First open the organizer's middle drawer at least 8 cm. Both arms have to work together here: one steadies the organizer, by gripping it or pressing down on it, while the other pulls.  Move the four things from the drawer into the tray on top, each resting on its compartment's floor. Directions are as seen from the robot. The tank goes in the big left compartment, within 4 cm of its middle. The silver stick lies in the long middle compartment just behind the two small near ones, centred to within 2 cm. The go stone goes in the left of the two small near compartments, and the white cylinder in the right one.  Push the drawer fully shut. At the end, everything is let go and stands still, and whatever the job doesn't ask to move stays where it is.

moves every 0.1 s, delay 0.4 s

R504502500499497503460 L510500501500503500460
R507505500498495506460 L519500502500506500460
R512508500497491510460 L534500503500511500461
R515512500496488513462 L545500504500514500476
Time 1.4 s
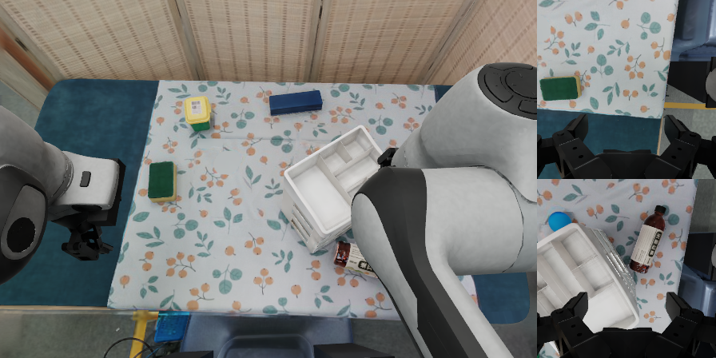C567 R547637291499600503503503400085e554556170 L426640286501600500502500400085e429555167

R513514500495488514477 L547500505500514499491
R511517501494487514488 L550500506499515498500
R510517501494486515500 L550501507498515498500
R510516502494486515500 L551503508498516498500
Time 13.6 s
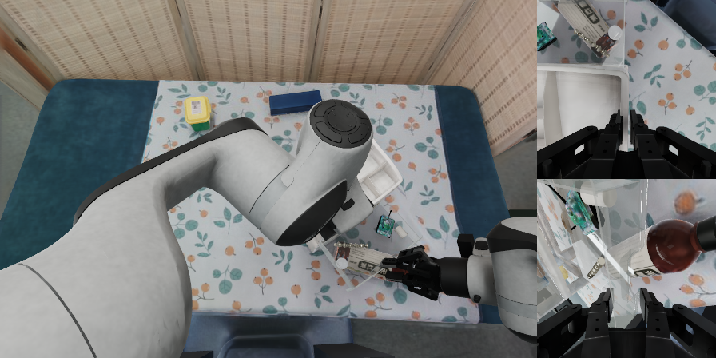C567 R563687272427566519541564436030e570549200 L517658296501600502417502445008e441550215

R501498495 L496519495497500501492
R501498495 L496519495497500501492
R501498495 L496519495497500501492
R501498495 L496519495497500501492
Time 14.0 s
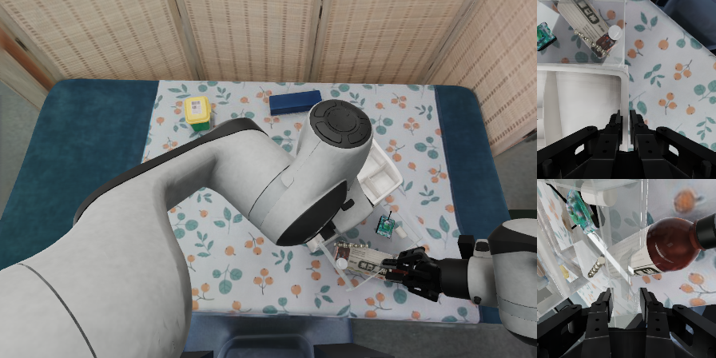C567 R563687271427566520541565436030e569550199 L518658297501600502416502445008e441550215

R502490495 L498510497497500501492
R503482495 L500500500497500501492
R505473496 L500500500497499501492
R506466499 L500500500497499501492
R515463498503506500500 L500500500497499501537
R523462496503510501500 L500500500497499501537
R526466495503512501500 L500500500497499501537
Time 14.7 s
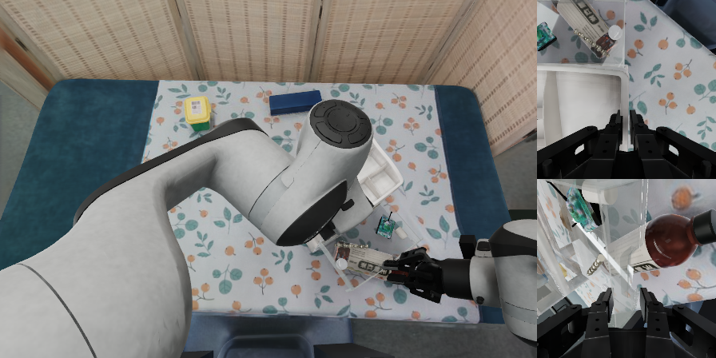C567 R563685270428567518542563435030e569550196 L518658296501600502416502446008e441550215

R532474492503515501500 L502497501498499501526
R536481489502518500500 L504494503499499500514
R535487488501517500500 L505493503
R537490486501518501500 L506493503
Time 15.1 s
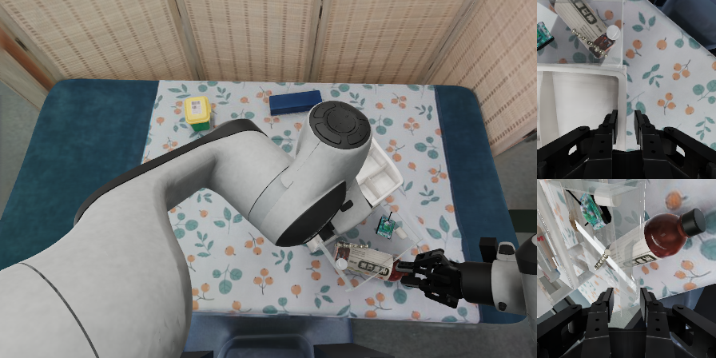C567 R569678268429567521539563433030e565552184 L517659296500600502416501446025e441550215

R539491485501519501500 L505495502
R536492487501518501500 L504498501
R539492486501519500500 L503492500
R541493486501520500500 L502485499
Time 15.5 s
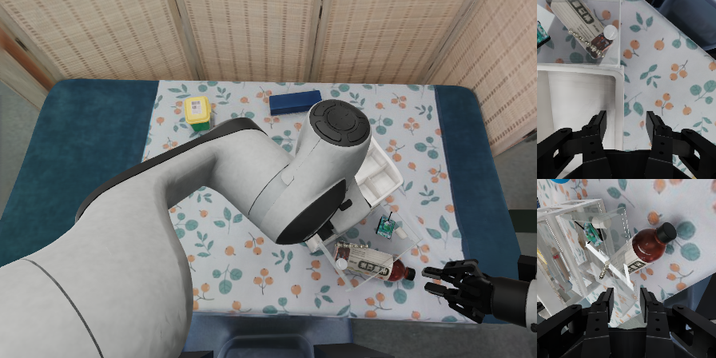C567 R580674264434567534527563428030e559554176 L516659296499600500416500446045e441550215

R536493489501517500500 L502483499
R532494491501515500500 L503473498500498499500
R528495493501513499500 L503465497500496499500
R519496497501509499500 L508468494500489497500
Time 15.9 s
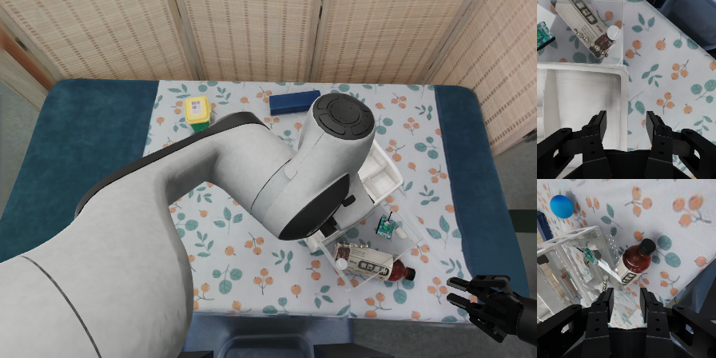C567 R591674259441567546513563424030e555555174 L517657297499600500416500446045e441550216

R512496500501505500500e498501499 L513472491500483496500
R507495503501503500500e499500500 L516482488501477495500
R505495504 L519490485500474495500
R505495504 L520495484500473494500
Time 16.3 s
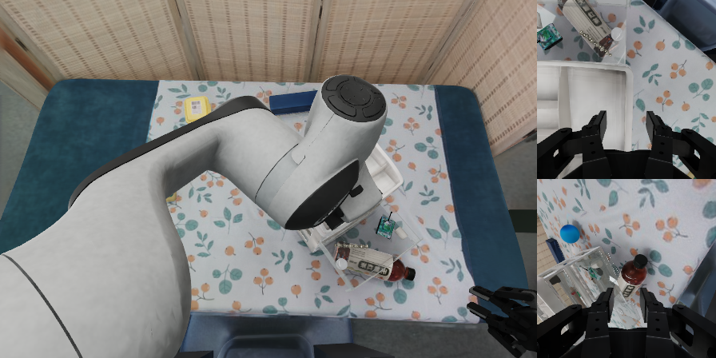C567 R600673255448567554502564423030e553555173 L519651298499600500417499444045e441550216

R505495505 L522497486501473494500
R504496505 L524498488502473493500
R503497504 L525500488501472493500
R501498503 L525502488501472493500
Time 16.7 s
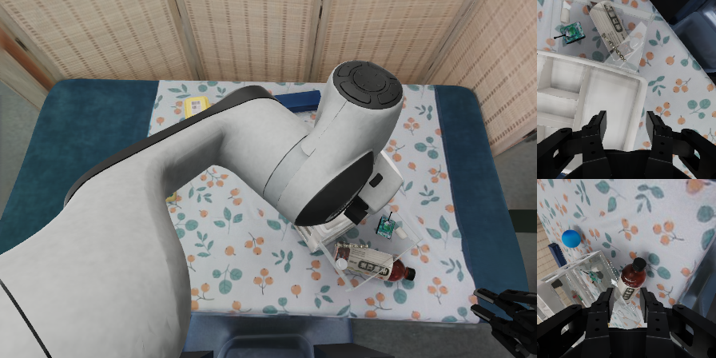C567 R601673254450567555500564423030e553555173 L524646297502600500432501427045e441550215

R500499502 L525504488501472493500
L525505489501473493500
L525505489501473493500
L524505489501473494500
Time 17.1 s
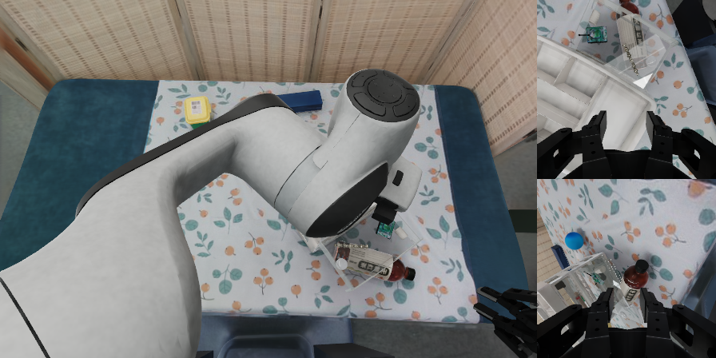C567 R602672255451566556499564423030e553555173 L530645295507600503455505411045e442550215

L524505489501473494500
L523505490501473495500
L523504492502473495500
L523504494503473495500
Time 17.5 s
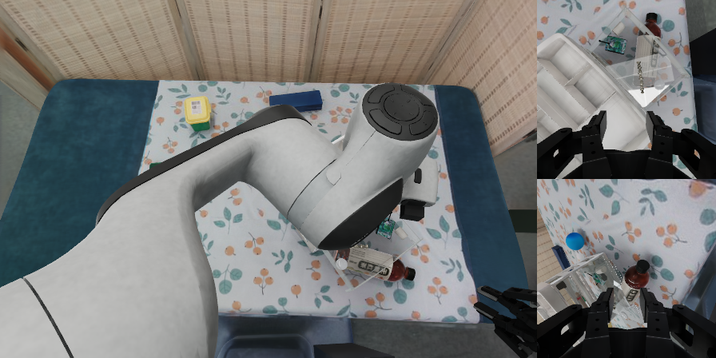C567 R602672255451566556499564423030e553555173 L537646293511599505483507402045e443550215

Re499498505 L524503495503473495500
Re499498506 L525503495503474496500
L525503495503474496500
R500502498 L527503495503474495500
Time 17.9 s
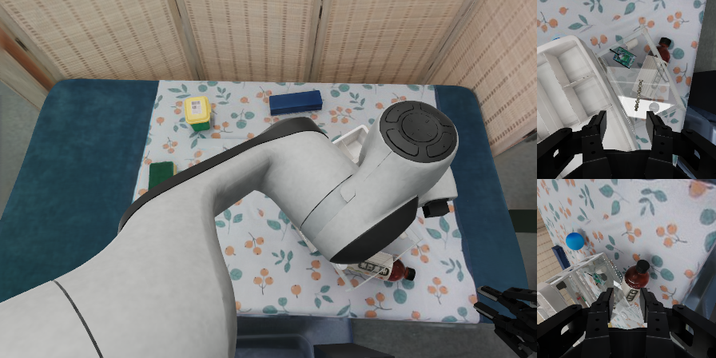C567 R602672255451566556499564423030e553555173 L544647291514599508512506401045e444550216

R500502497 L527504495503474495500
R500503497 L527505495502474495500
R499503497 L527506495502474495500
R499503498 L528509495502474494500
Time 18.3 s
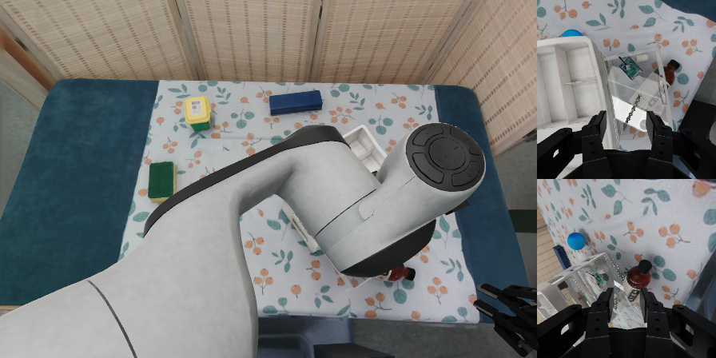C567 R602671256451566557499565424030e552555173 L550647289515598513540506409045e446551217

R498503499 L528511496503474494500
R498503499 L527517496503474494500
R499502499 L527522497502474494500
L523532499502479495508
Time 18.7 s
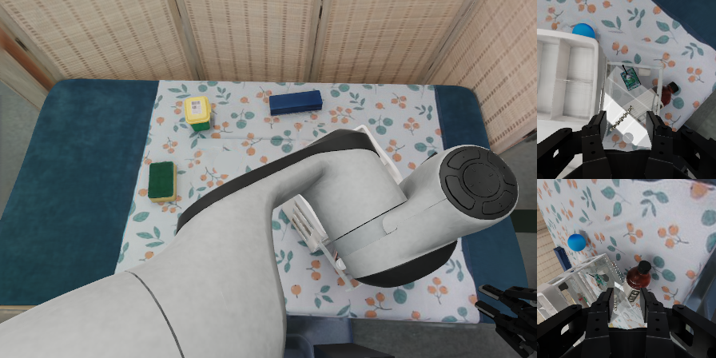C567 R603671256451566557498565424030e552555173 L556649288514597518565505424045e449552220

L519540501502483496508
L516543503502487496507
L511542503502492497495
L508536503502497498495
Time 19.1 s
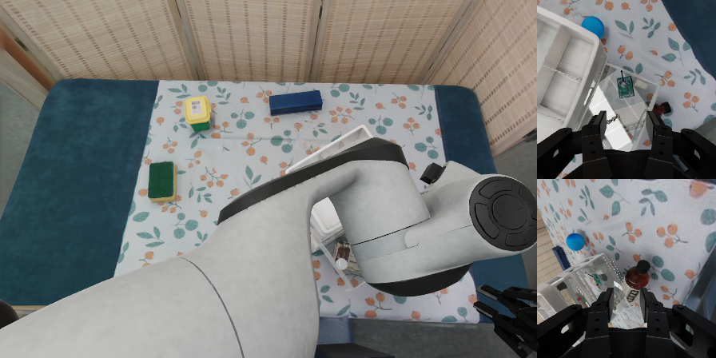C567 R602672256451566556499564423030e552554174 L563654287513597523584502446046e454555224

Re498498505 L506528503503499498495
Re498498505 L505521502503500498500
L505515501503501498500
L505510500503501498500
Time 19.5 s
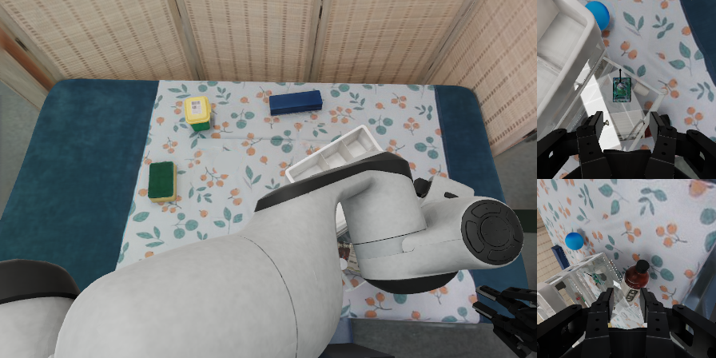C567 R602672255451566556499564423030e552554175 L566668287511596524591500458050e459559230

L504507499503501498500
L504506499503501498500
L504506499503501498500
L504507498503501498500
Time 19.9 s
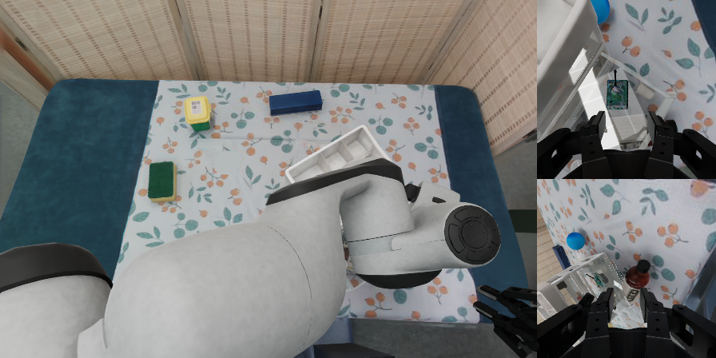C567 R602672256451566557499565424030e552554175 L566676288511597524591500459048e462562233

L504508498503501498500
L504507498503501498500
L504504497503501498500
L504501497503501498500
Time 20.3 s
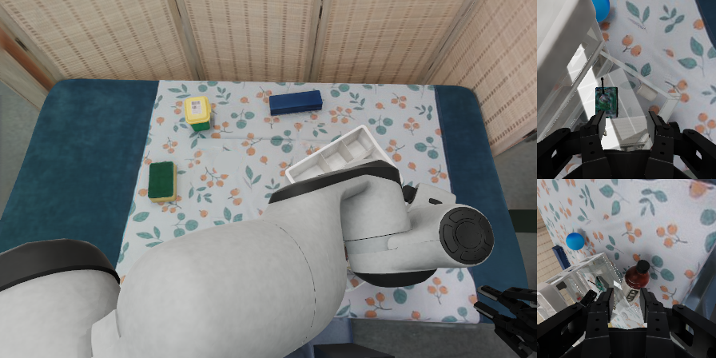C567 R602672255451566556499564423030e552554176 L566678289511596524591500459048e463563234

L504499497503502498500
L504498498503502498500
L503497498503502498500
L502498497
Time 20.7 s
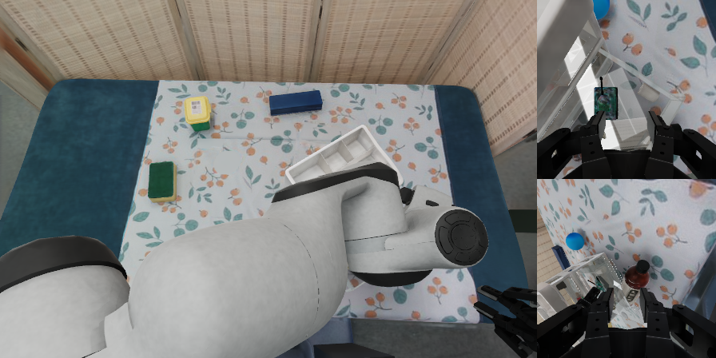C567 R602672255451566556499564423030e552554176 L566681289511596524591500459048e464564235

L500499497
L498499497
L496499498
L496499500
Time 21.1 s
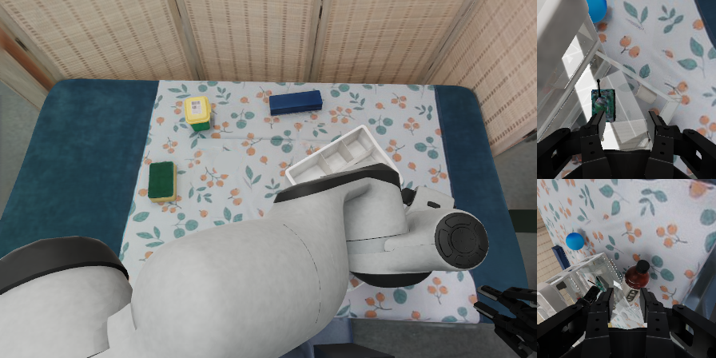C567 R602672255451566556499564423030e552554176 L567680289512596526591500458048e464564235

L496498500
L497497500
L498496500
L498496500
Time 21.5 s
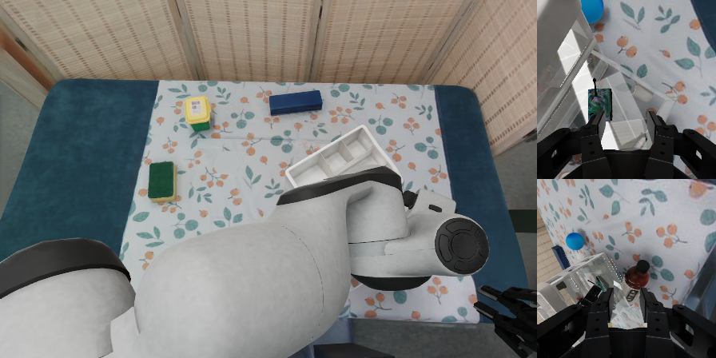C567 R602672255451566556499564423030e552554176 L567681288513596526591499458048e465564235

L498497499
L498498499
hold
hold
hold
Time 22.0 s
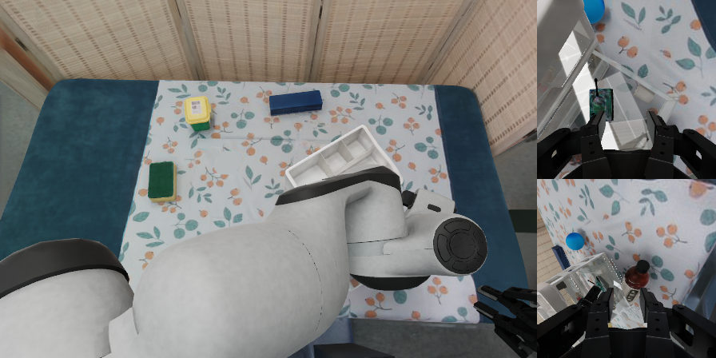C567 R602672255451566556499564423030e552554176 L567681289513596526591499458048e465564234

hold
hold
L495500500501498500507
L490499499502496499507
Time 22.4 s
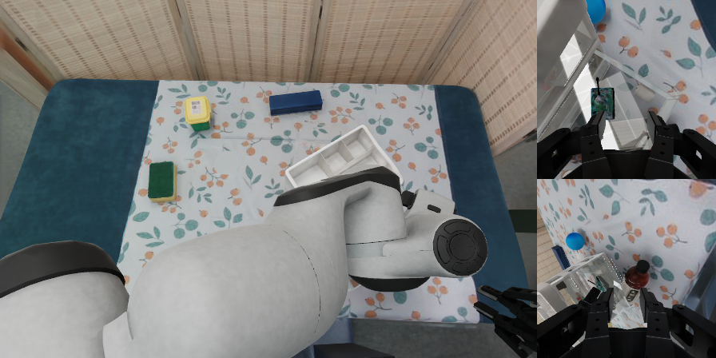C567 R602672255451566556499564423030e552554176 L566680288513595527591500458048e464563234

L485499499503495499506
L484497498504496499500
L485496497504496499500
L487496497503497499500
L491496497503498499500
L492497497502498499500
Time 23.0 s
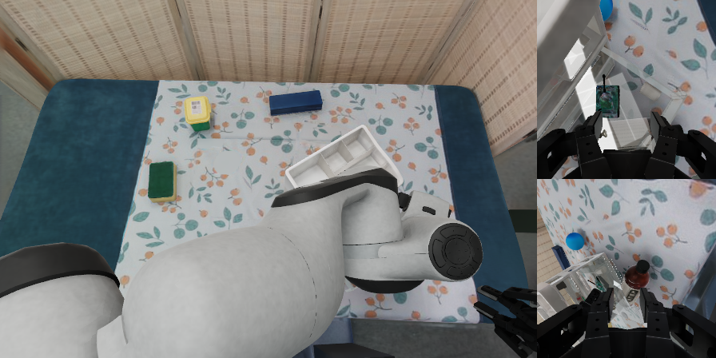C567 R602672255451566556499564423030e552554176 L564681288512595529592500461055e463563233

L492497498502498498500
L492498498503498498500
L494498498
L497498498
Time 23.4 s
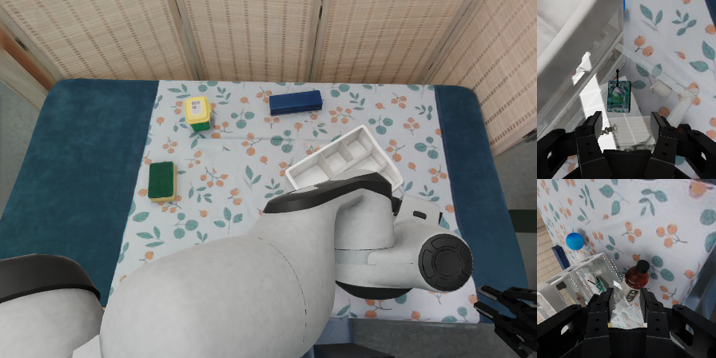C567 R602672255451566556499564423030e552554176 L560680288511594532594501465055e461560231

L500498498
L502498499
L502499500
L502499500
